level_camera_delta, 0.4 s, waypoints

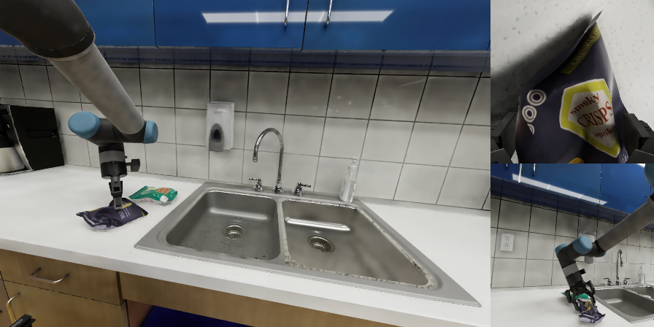R -420 311 543, 30 87 -39, 54 -49 -68, 72. Camera 350, 1 23 97, 100 -6 0

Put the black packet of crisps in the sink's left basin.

R501498501501500500498
